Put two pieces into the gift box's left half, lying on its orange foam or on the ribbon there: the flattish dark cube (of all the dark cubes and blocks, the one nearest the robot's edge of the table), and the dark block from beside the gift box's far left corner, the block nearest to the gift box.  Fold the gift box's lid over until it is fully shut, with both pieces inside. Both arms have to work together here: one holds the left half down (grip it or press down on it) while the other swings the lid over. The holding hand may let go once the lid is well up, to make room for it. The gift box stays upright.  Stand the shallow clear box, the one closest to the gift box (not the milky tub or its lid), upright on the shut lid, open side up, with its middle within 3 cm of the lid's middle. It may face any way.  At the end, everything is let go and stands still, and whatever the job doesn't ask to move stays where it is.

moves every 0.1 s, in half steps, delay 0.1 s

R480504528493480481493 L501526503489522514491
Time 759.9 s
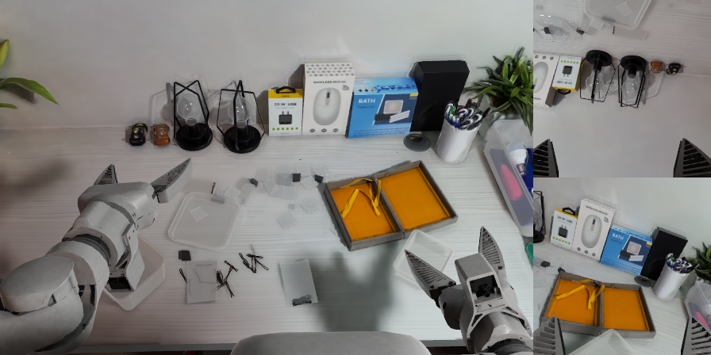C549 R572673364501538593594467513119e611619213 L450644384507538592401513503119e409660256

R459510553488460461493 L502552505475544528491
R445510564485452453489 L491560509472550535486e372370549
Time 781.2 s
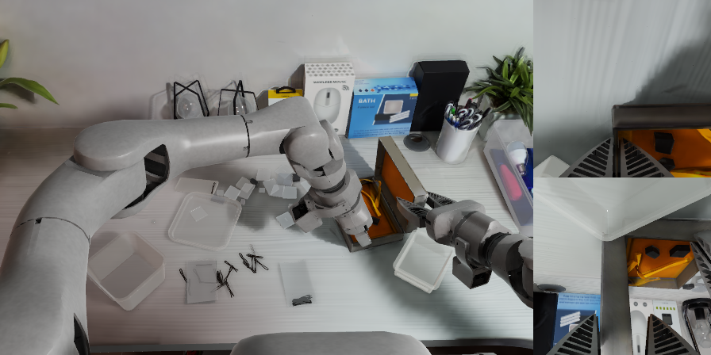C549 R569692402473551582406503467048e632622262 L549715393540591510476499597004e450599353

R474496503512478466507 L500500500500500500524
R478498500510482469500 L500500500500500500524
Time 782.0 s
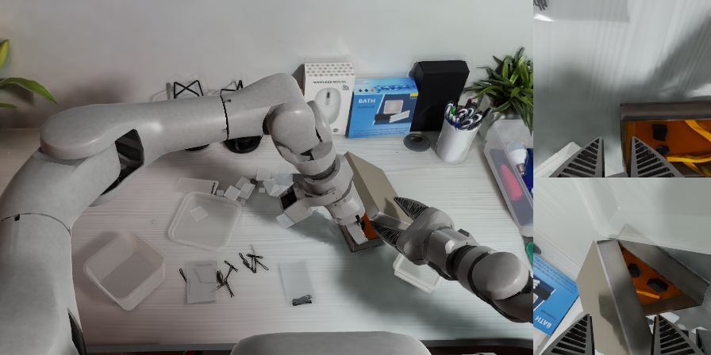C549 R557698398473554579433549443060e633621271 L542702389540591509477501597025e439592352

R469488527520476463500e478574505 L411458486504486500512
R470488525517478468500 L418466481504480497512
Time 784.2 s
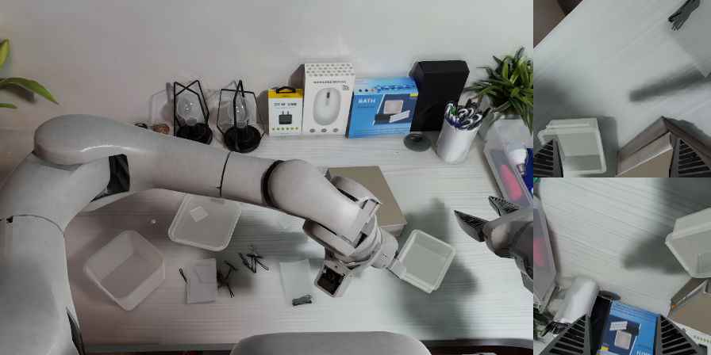C549 R605686396493556583404518480063e619641244 L551694371530587540421499562113e445596353

R584492523498524523500e503508521 L609506508501496498507e615482496
R530496508501508507500e506494505 L609504508501494498505e620474487
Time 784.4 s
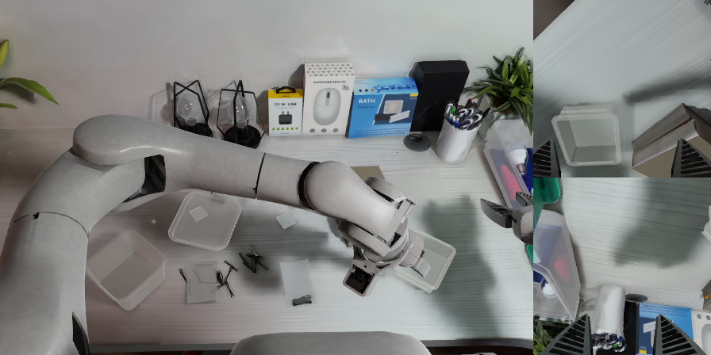C549 R616686398495556583401508489063e619642246 L562696372529587540420499560117e456595352

L569494509
R504502497 L526494501
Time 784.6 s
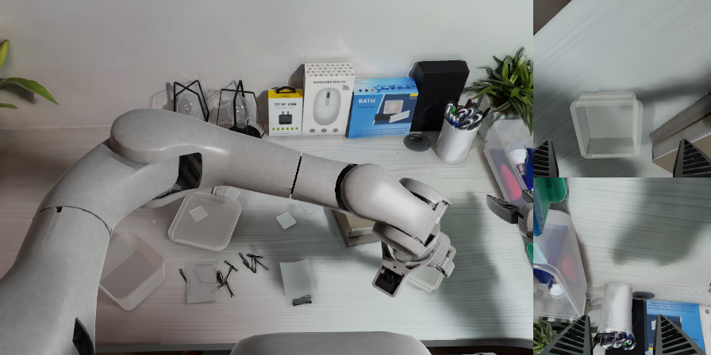C549 R616685399495555583401508489063e619642246 L569696373529586541419499559119e463594352

hold
hold
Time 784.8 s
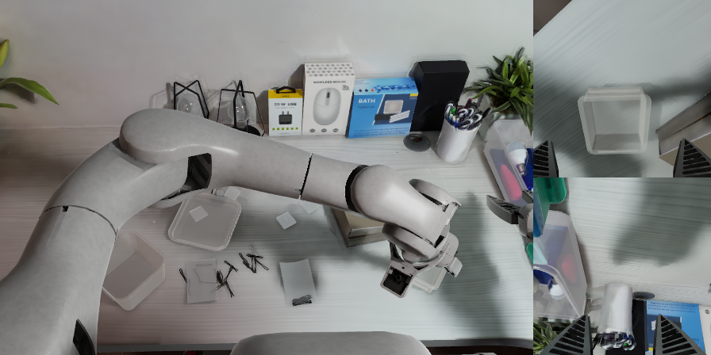C549 R616685399495555583401508489063e619642246 L570696373529586541419499559119e465594351

hold
hold
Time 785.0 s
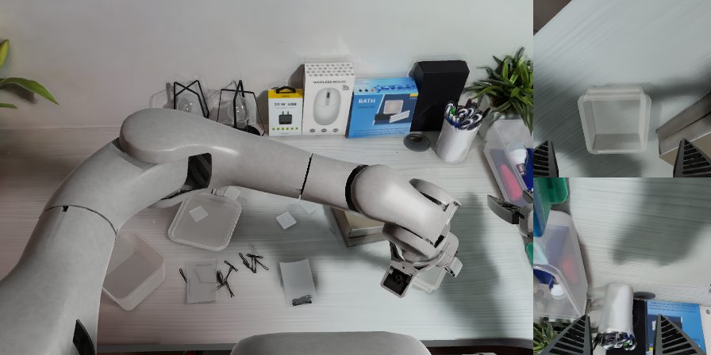C549 R616685399495555583401508489063e619642246 L570696373529586541419499559119e465594351

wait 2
L517540519500498500500
L537580538500494500500
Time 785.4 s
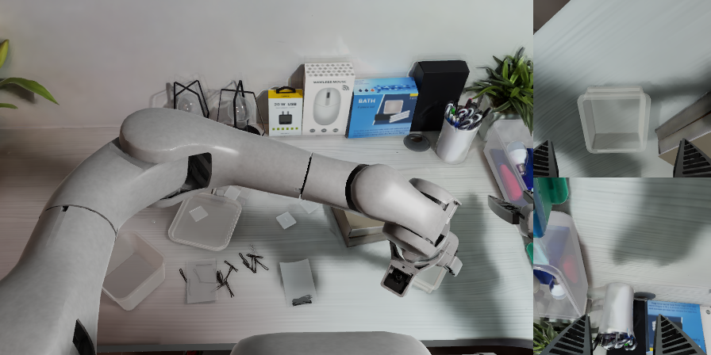C549 R616685399495555583401508489063e620642246 L572698375529586542419500558119e468595351

L536586535
L530572526
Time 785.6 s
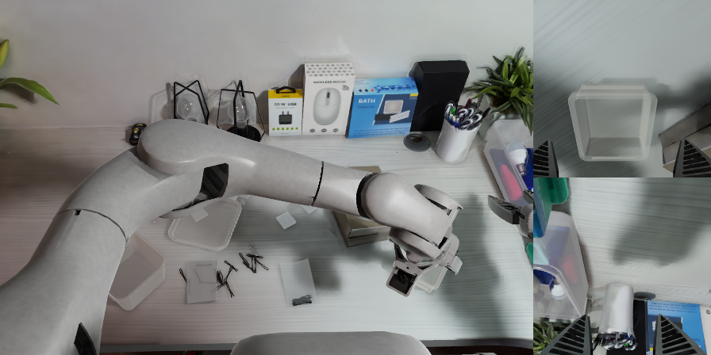C549 R616685399495555583401508489063e620642246 L576707379528586542417500556119e473599349

L518550518
L511534510
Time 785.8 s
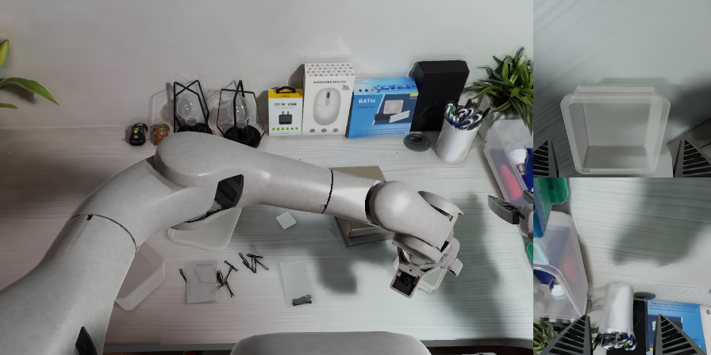C549 R616685399495555583401508489063e620642246 L578713382528586542417500556119e476601348

L505518503499502502487
L501508498499502502487
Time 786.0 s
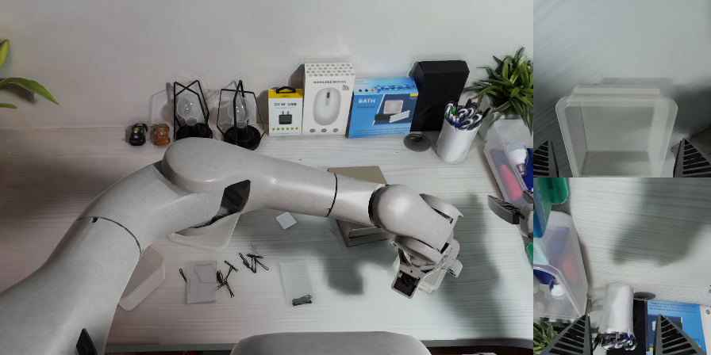C549 R616685399495555583401508489063e620642246 L578714382528586542417500556115e477602347

L499502497500500500495
hold
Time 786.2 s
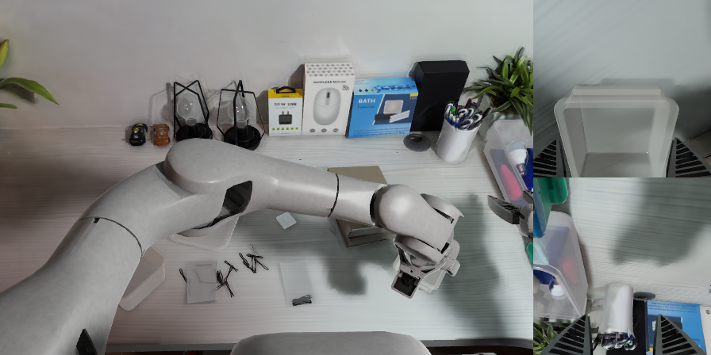C549 R616685399495555583401508489063e620642246 L578715382528586542418500557105e478602347

hold
hold
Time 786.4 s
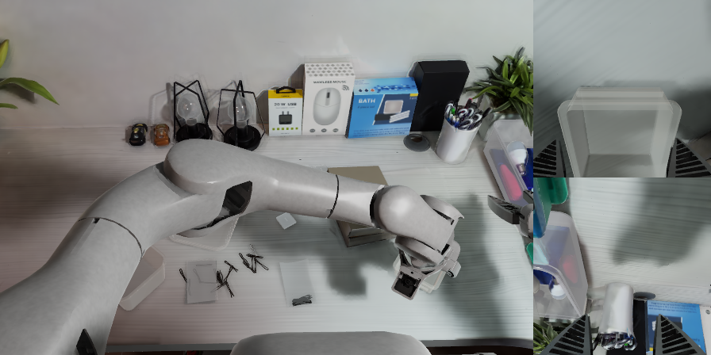C549 R616685399495555583401508489063e620642246 L578715382528587541418500557105e478602347

L499500502502500501483
L499500502500500500483
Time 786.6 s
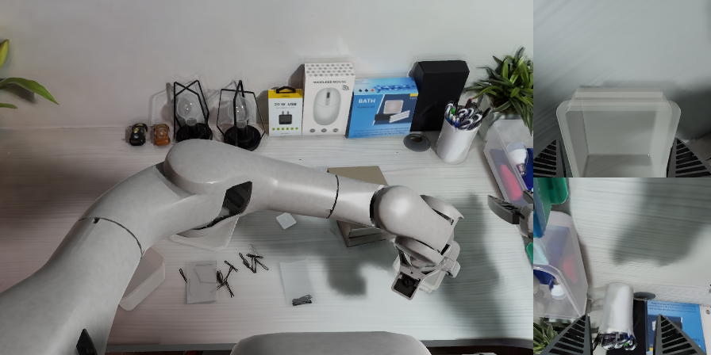C549 R616685399495555583401508489063e620642246 L578715382528586542418500557100e478602347

L500500500500500500493
L501500498500500500494
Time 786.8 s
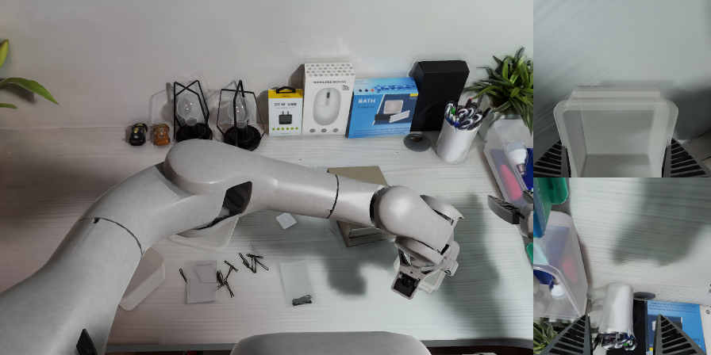C549 R616685399495555583401508489063e620642246 L578715382528586542417499556095e477602347

L501500498500500500494
L501500498500500500504
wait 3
L500462500
L500422500
L494410513
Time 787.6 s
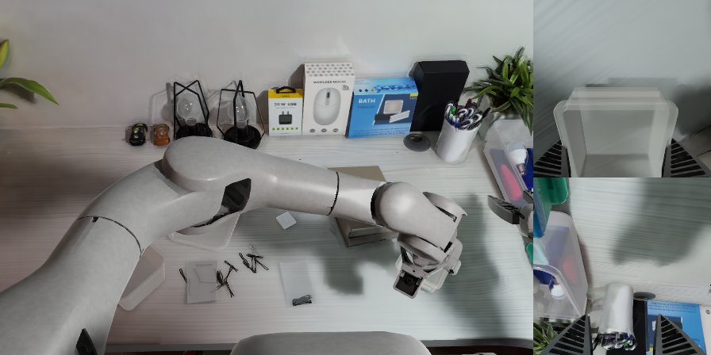C549 R616685399495555583401508489063e620642246 L579708381528587541417500556095e476599348

L489416519
L476438535501500503500
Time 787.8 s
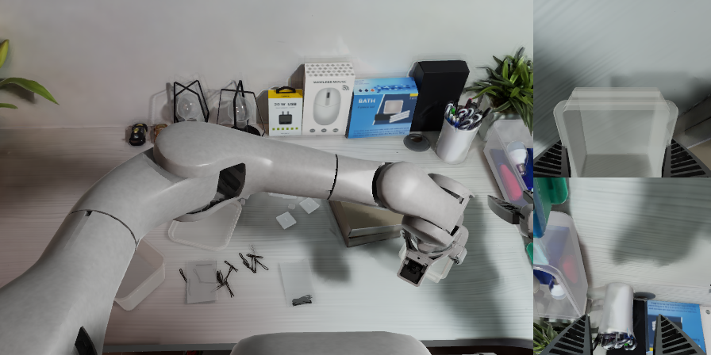C549 R616685399495555583401508489063e620642246 L578699382528587541417500556095e474595349

L468456549500500504500
L454478567499500506500
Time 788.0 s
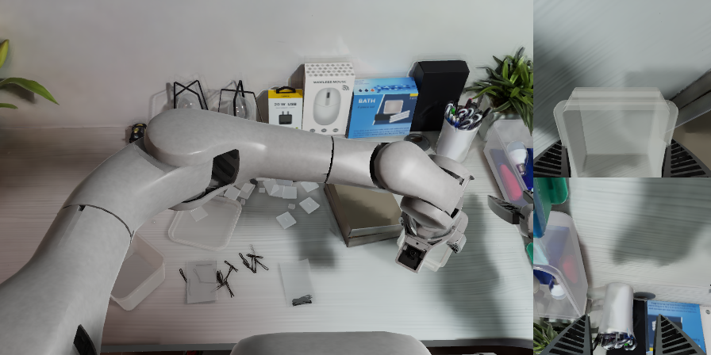C549 R616685399495555583401508489063e620642246 L575695386527587541418499557095e472591349

L449490578
L442498583497500505500
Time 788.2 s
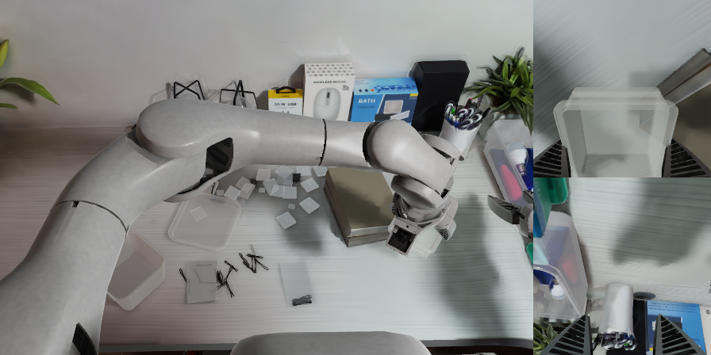C549 R616685399495555583401508489063e620642246 L572694392526588541418498557095e471589350

L440500587499500506500
L441498589499498506500
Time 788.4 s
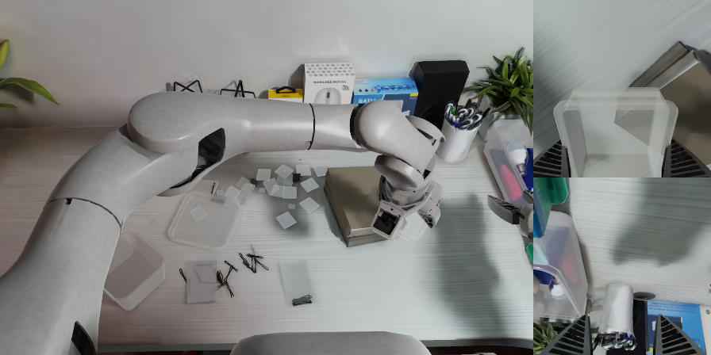C549 R616685399495555583401508489063e620642246 L566695399525588540418497557095e469587350

L441500585499498506500
L441500585499500506500
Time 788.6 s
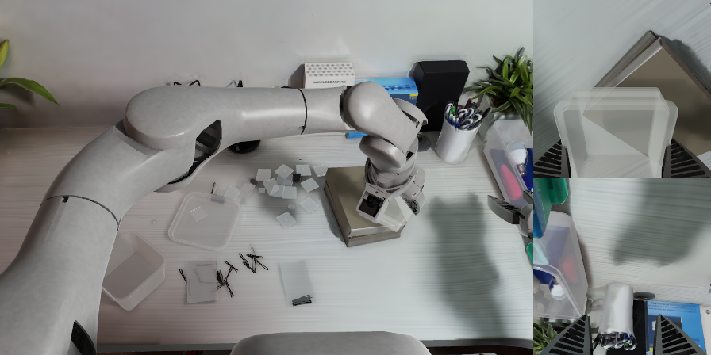C549 R616685399495555583401508489063e620642246 L559695410522589539418496557095e469586350

L445500582497500505500
L467498551
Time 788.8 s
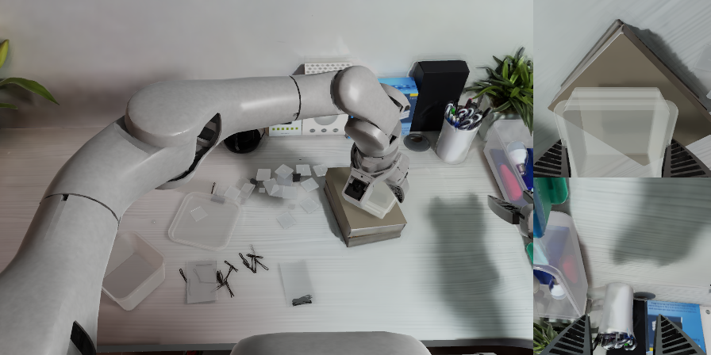C549 R616685399495555583401508489063e620642246 L555696416521590538418495557095e470585350

L490496515
hold
